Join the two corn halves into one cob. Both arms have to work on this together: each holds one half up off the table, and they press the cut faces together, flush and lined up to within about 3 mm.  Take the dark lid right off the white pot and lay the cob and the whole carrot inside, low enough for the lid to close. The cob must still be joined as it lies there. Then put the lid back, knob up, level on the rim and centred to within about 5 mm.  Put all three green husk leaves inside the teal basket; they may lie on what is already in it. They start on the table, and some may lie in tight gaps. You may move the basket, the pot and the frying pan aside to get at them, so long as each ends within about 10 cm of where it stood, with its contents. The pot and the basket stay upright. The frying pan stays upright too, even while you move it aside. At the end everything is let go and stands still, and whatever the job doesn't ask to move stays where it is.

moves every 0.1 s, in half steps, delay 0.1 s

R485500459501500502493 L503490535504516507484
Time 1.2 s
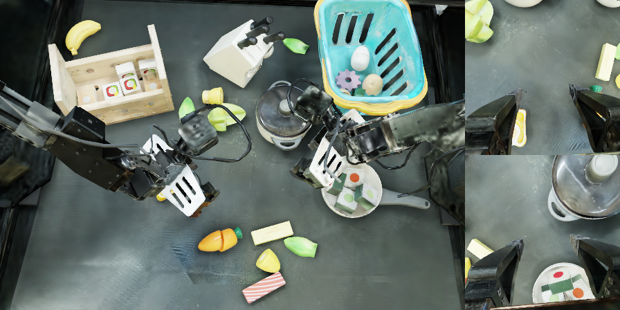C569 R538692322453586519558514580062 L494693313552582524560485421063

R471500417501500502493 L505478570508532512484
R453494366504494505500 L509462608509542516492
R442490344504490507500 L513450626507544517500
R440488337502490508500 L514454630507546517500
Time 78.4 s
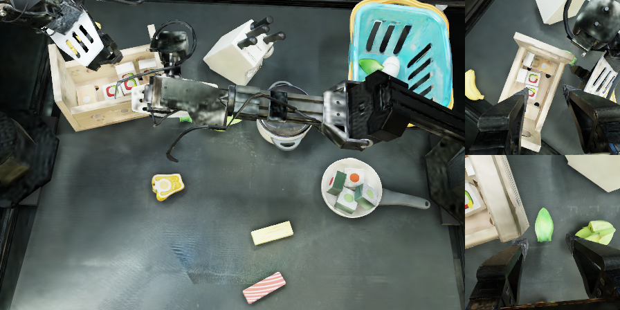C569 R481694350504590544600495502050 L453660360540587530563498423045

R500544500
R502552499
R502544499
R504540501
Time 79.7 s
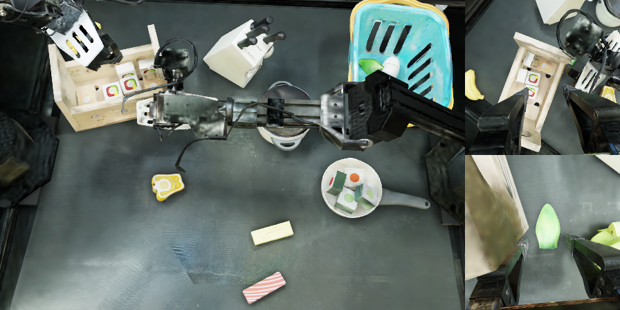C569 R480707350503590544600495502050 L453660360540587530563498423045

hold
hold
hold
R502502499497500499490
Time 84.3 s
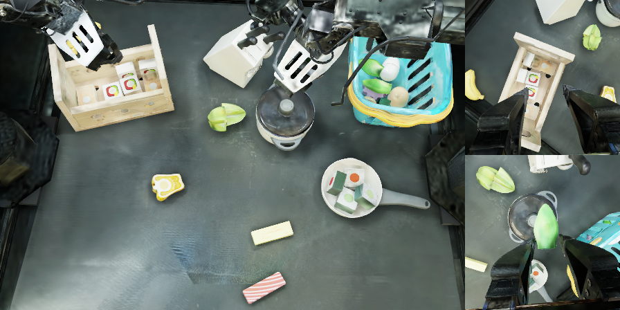C569 R537663350488597522563490577031 L453660360540587530563498423045

R646508525489448499490
R646508525489450499490
R647510527489450499490
R633520544489446499490
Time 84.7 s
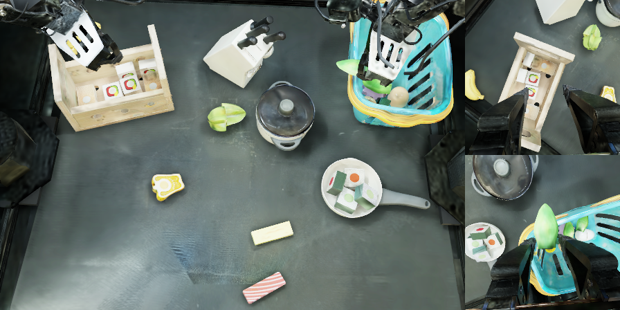C569 R565663355482598513531494595031 L453660360540587530563498423045

R619528563487444500490
R570576562488460502490
R528620550489478504490
R497646522490490503490
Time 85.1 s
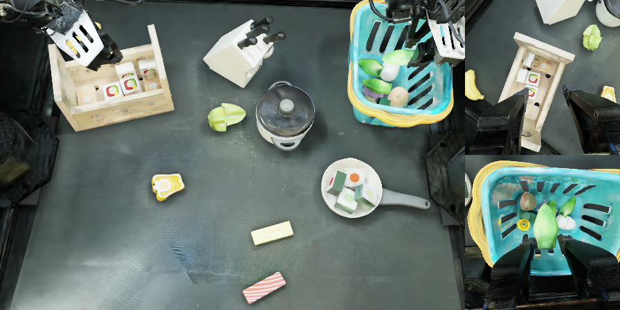C569 R585670365479598503500497600031 L453660360540587530563498423045

R493650511494498500490
R492614502
R494576500
R495542497
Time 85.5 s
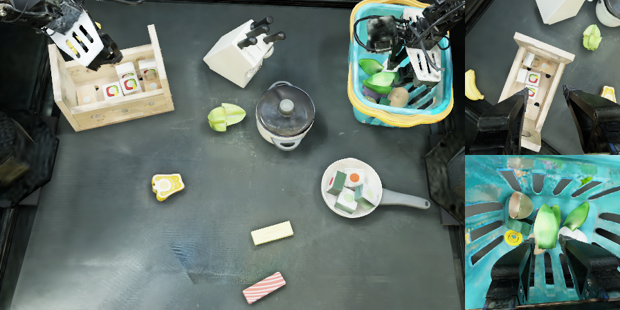C569 R585691367479598501497498600031 L453660360540587530563498423045

R494524495
R496516495
R494512495
R495512497
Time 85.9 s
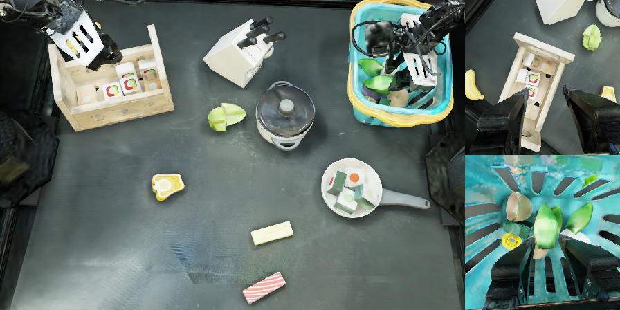C569 R585693367479598501498498600031 L453660360540587530563498423045

R495512497494500500490
R496508499
R498504501
hold
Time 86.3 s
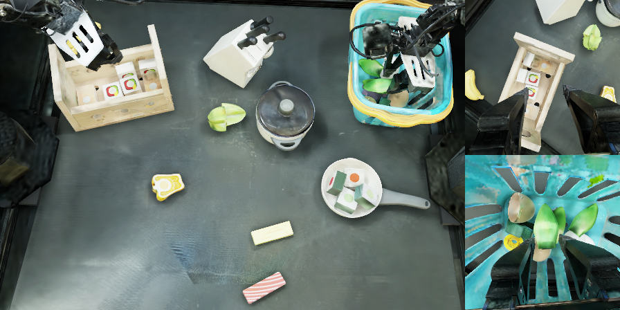C569 R584695366479598499497501600031 L453660360540587530563498423045

R499498503
hold
R499498503
hold
R499498503500500500514
R499498503500500500514
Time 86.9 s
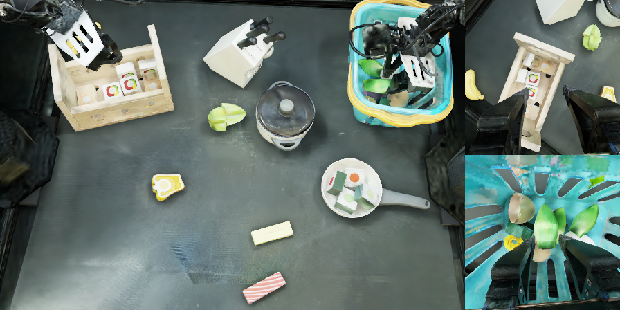C569 R584695366479598498497501600032 L453660360540587530563498423045

R500500500500500500510
hold
hold
hold
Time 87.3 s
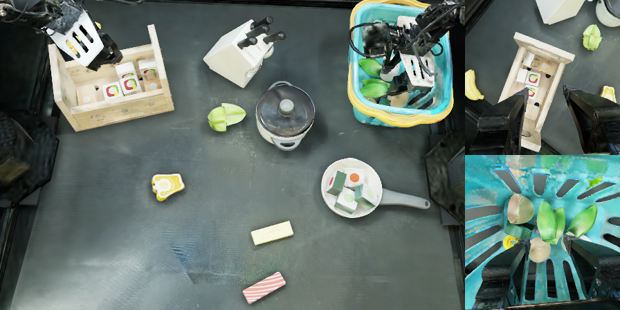C569 R584695367479598499497501600043 L453660360540587530563498423045

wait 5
R500476500
R500450500
R501402502
R501366502
R501370504
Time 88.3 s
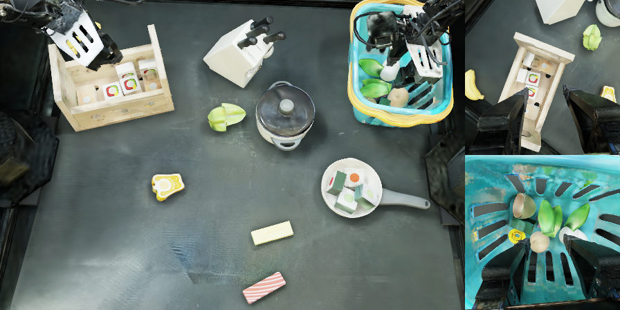C569 R584684366479598498496501600043 L453660360540587530563498423045

R501392502
R501438504
R501472504
R501490504
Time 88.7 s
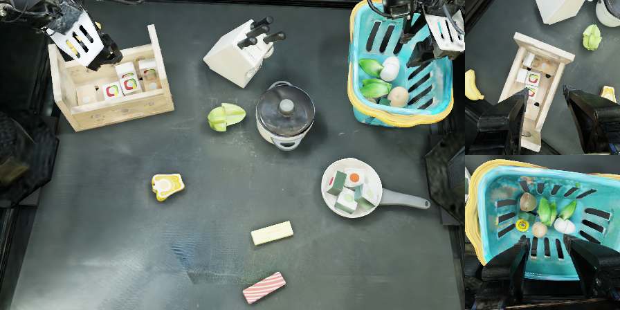C569 R584668366479598498496501600043 L453660360540587530563498423045

R499494504
R500496506
R500496506
R501498504
